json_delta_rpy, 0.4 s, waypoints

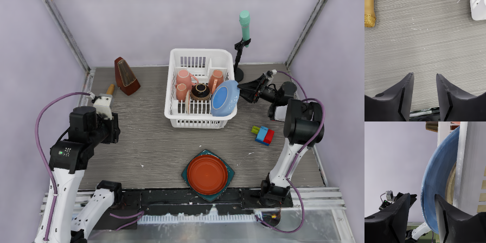R 426 -224 191, 53 85 3, 2 3 -100, 35. L 197 272 267, 76 -12 -64, -16 -99 0, 33. Camera -176 16 958, 50 1 -87, -1 -100 -2

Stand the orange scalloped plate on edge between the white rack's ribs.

{"right": {"position": {"x": -11.9, "y": -40.1, "z": 11.2}, "rotation": {"roll": 0.1, "pitch": 1.9, "yaw": 3.7}}, "left": {"position": {"x": -0.3, "y": -0.1, "z": -0.3}, "rotation": {"roll": -0.1, "pitch": 0.0, "yaw": 0.0}, "grip": 0.36}}
